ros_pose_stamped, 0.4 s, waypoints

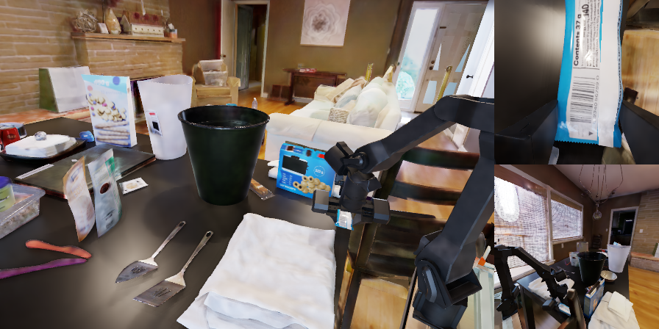R 231 -176 37, 16 -37 -92, -92 -39 0, 39. Camera 79 498 476, 54 -74 -41, -80 -60 4
pose: {position: {x: 0.2313, y: -0.1764, z: 0.0373}, orientation: {x: 0.817, y: -0.539, z: 0.172, w: 0.113}}
gripper: {position: 0.0390}

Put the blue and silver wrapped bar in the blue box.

pose: {position: {x: 0.2341, y: -0.1708, z: 0.0384}, orientation: {x: 0.875, y: -0.438, z: 0.185, w: 0.096}}
gripper: {position: 0.0283}
